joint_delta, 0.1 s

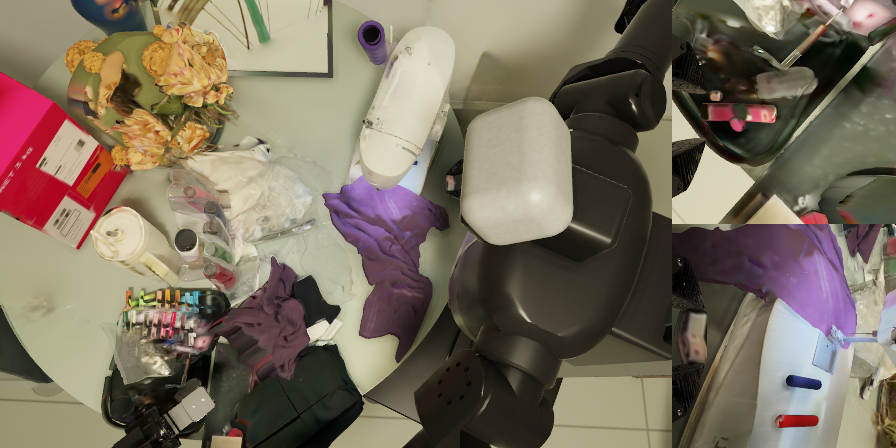R joints 50 -76 42 -116 -24 -31 -37, 140 -239 64, 73 34 -59, 44 -90 2, 40. L joints -36 58 -31 -58 -39 -36 -67, 470 515 84, 13 0 -99, -87 47 -12, 35. Camera 192 287 1258, 12 -26 -96, -90 -43 0

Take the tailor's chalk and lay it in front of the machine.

R499496500495486508504488 L496498497502491498506501
